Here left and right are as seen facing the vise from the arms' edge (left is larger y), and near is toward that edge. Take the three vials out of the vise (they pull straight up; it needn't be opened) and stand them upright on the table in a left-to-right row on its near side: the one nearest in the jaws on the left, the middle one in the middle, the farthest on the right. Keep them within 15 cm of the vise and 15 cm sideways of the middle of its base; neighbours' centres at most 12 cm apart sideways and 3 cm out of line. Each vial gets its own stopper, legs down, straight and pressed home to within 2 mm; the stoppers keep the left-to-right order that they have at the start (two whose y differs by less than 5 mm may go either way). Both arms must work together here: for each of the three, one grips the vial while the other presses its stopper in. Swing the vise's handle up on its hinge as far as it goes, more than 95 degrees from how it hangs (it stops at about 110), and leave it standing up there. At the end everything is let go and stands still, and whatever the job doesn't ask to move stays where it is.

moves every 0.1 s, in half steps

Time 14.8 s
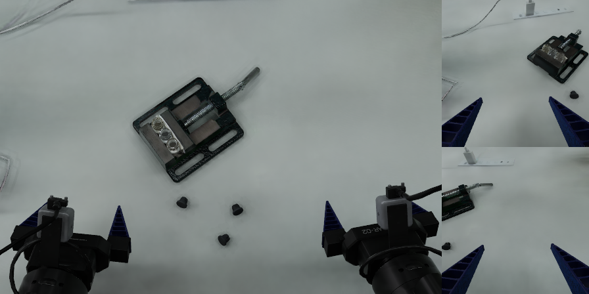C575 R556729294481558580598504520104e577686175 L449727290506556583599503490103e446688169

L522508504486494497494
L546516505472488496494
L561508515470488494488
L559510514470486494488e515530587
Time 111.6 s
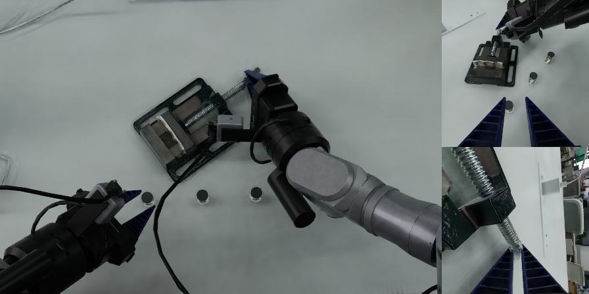C575 R513748353458550576501417555012e574670260 L473729292561556557569500427032e392655211

R500500500500500500495
R500498500500500500495
R500498500500500500495
R500498502500500500495
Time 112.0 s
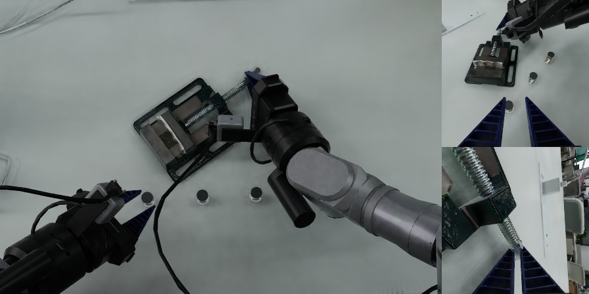C575 R513748353458550576501417556010e574669260 L473729292561556557569500427032e392655211

R500498502500500500495
R504494502505496484508
R510492503510492471500
R512486503511490467500
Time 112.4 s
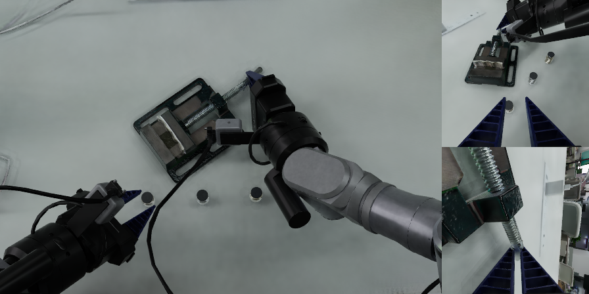C575 R514748353462553576487416552010e573667262 L473729292561556557569500427032e392655211

R514484503509492465500
R514480501509492465500
R514478499509492465500
R512476497505494464500
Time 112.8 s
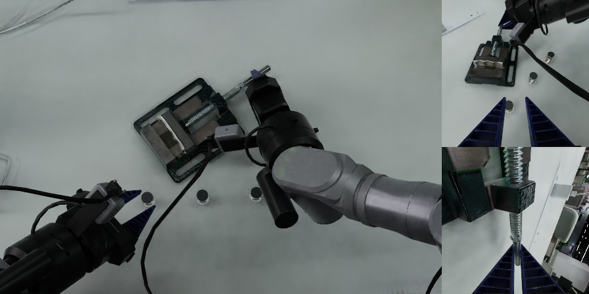C575 R516744352472558577462420547010e572660267 L473729292561556557569500427032e392655211

R510476497503496466500
R506474494502498468500e493482510
R503474490502500470500e494490506
R497476486500502476500
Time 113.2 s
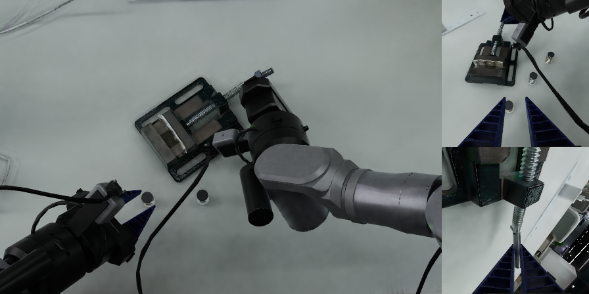C575 R518740350486563577443431546011e570656269 L473729292561556557569500427032e392655211

R493476485498502476500
R487478483498502478500
R485480483498502480500e472496502
R481484483498502480500e468504498
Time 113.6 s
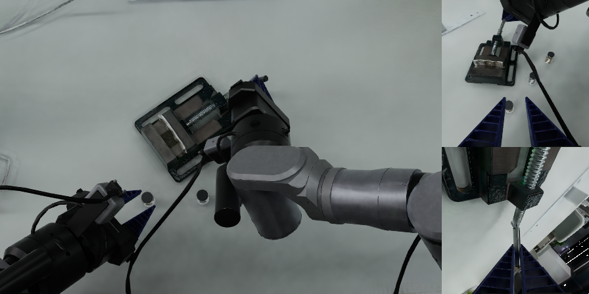C575 R517737346499566575433443548010e564653271 L473729292561556557569500427032e392655211

R477488480495506484500
R483492489497502492500
R488494499
R496496502502500500519
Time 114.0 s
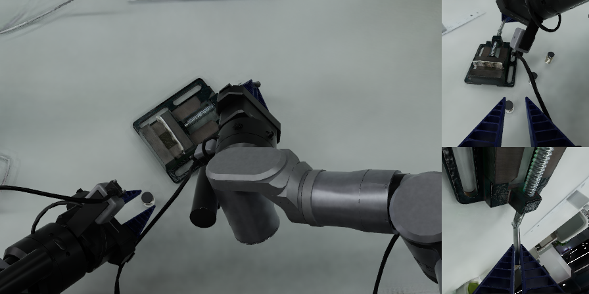C575 R515736344504567574431448550014e560653270 L473729292561556557569500427032e392655211

R496496502502500500519
R498500500500500500510
hold
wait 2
R499488484
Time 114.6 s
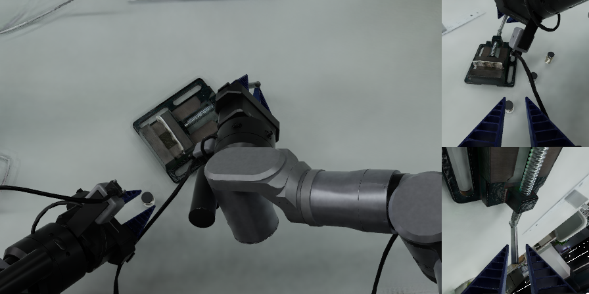C575 R514735344504567574431448550028e560653271 L473729292561556557569500427032e392655211

R498474470
R495450456
R494432447
R521444465
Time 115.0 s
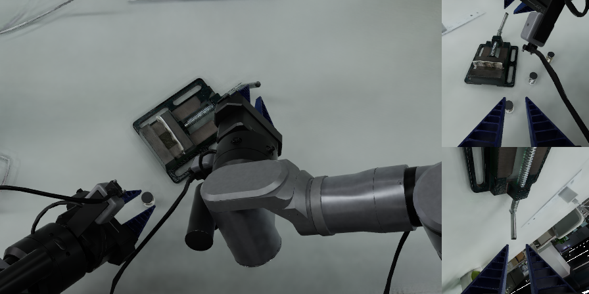C575 R514726336505567574431448551028e564648273 L473729292561556557569500427032e392655211

R549466488
R558480496e562490499
R543484493e550494496
R537488493
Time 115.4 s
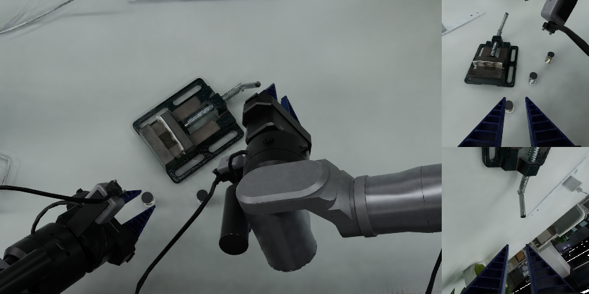C575 R525720334504567574431448550028e576644273 L473729292561556557569500427032e392655211

R532488496
R526490498
R520494498
R516496497
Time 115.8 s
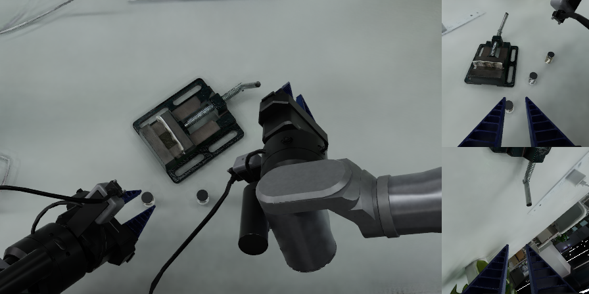C575 R530718334504567574431448550028e581641272 L473729292561556557569500427032e392655211

R514496497
R512496497
R512496497
R514496499
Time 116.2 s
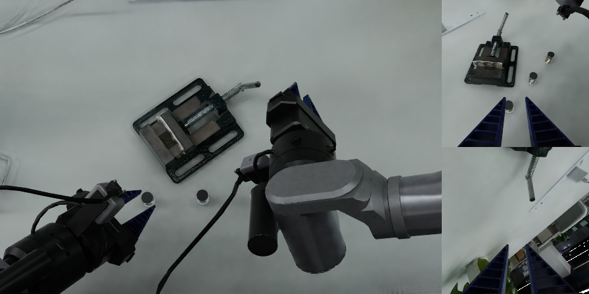C575 R533717334504567574431448550028e584640272 L473729292561556557569500427032e392655211

R510496499
R504498498
hold
hold
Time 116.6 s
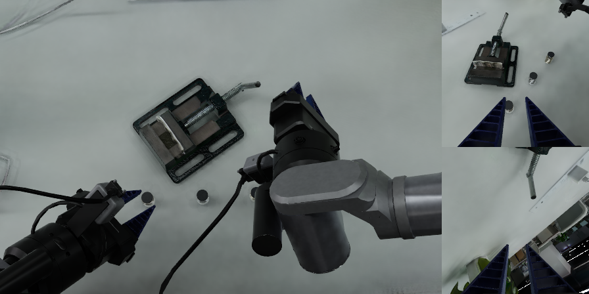C575 R533716334504567574431448550028e585640272 L473729292561556557569500427032e392655211

hold
hold
hold
hold
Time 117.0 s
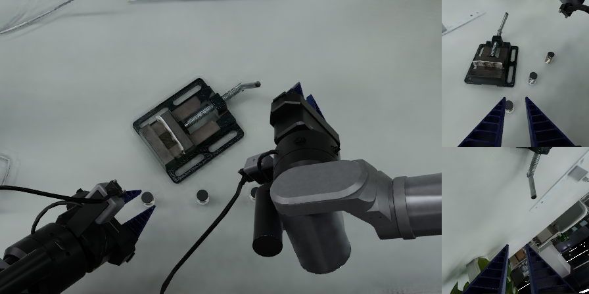C575 R534716334504567574431448550028e585640272 L473729292561556557569500427032e392655211

hold
hold
hold
hold
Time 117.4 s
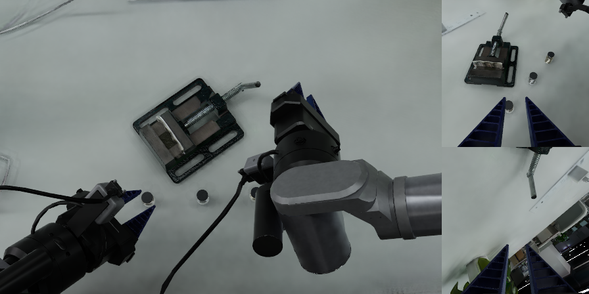C575 R534716334504567574431448550028e585640272 L473729292561556557569500427032e392655211

hold
hold
hold
hold
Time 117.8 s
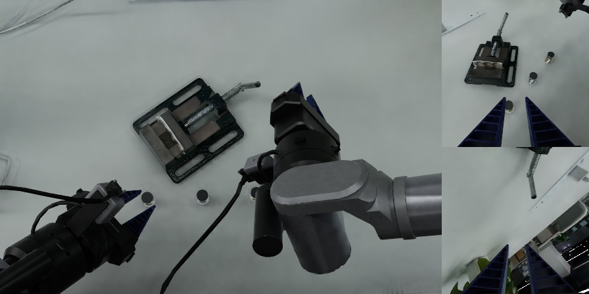C575 R534716334504567574431448550028e585640272 L473729292561556557569500427032e392655211

done
